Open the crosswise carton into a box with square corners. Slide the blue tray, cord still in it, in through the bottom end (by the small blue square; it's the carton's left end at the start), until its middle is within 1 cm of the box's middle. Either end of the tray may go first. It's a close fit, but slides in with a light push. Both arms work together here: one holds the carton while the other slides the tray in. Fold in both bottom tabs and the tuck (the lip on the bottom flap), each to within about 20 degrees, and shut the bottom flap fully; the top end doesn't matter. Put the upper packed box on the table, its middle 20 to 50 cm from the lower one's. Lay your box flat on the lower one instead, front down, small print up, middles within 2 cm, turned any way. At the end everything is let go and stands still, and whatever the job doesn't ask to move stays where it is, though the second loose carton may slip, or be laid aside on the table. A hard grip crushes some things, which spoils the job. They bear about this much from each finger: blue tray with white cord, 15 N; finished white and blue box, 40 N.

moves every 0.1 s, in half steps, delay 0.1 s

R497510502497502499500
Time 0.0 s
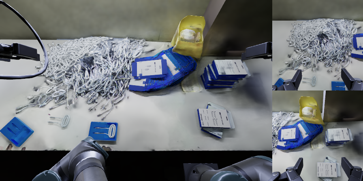C563 R589579320499587549600502499088 L410581320500587549600498502088

R490538510487506499500
R477580516476512497500
R467620520465518495500
R460648513457524490500
R461666503453530484500
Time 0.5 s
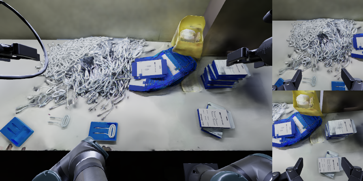C563 R585594323505594535599499490088 L410581320500587549600498502088

R462676487450532476500
R468674474451532468500
R476664461456532460500
R486648451461530454500
R496628445468526454500
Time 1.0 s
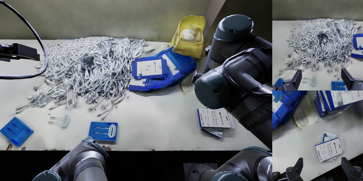C563 R578633318531595494590469471088 L410581320500587549600498502088

R503604447474520455500
R506578452482514459500
R508554463487510467500
R506532477494506480500
R503514491498502489500
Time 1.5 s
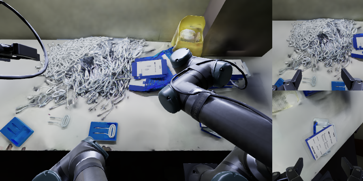C563 R578653307556578473571438467088 L410581320500587549600498502088

R501504497
hold
hold
hold
hold
R500512500497500495460
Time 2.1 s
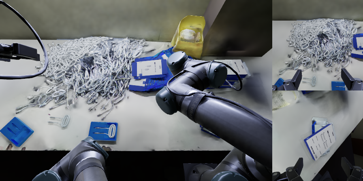C563 R579654306558576472569435467088 L410581320500587549600498502088

R502524499494500487460
R503520501494500487460
R501520502495500486473
R499522503494500487487
R500520500495500489500
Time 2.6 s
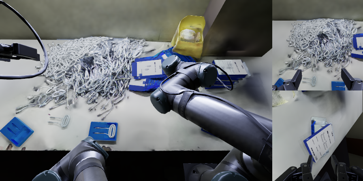C563 R579659306566569469562428470046 L410581320500587549600498502088

R500520500495500489500
R500522500495500486500
R500520500494500487500
R499520503494500487500
R501524502494500487500
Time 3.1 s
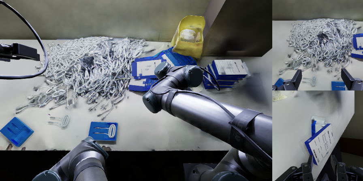C563 R579663306571562466556421474046 L410581320500587549600498502088

R501520502495500489500
R500520500495500489500
R498522501493500486500
R498520501494498487500
R499520503495498489500
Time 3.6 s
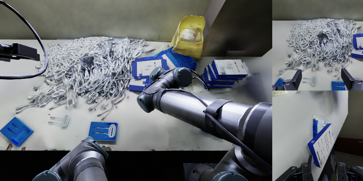C563 R580669306577552463547415478046 L410581320500587549600498502088

R501524502494500487500
R501522502495500489500
R503518501498500494500
R506520498
R513522494
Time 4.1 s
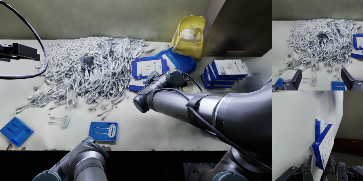C563 R580673306581545462541411481046 L410581320500587549600498502088

R518518490
R522510490
R525506490
R525502490
R525500490
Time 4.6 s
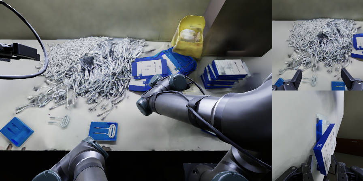C563 R584676304581545462541411481046 L410581320500587549600498502088

R524498489
R522498490
R514492495
R504488499
R501478502500500500494
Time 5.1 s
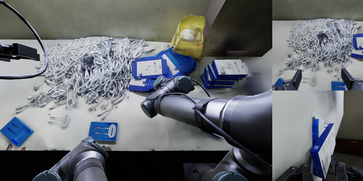C563 R589675302581545462541411481046 L410581320500587549600498502088

R498474501500500500494
R498472501501500502490
R500472500501500502495
R503474501501500502491
R504474499500500500495
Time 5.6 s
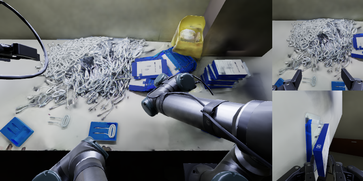C563 R589669301581545462541411481035 L410581320500587549600498502088

R504474499500500500490
R504474499500500500494
R504482499500500500490
R503488501500500500495
R501496502500500500487
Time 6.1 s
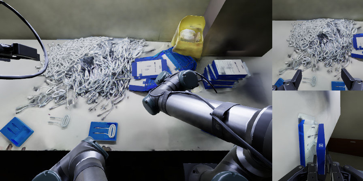C563 R590665301581545462541411481023 L410581320500587549600498502088

R501496502501500502492
R501500502501500502492
R498500501501500502493
R500500500500500500493
R500500500500500500493
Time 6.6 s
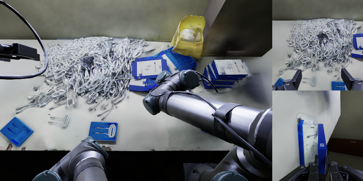C563 R590664301581545463541411481019 L410581320500587549600498502088

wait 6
R500488500
R500476500
R498456501
R498444501
R498458501
R500482500
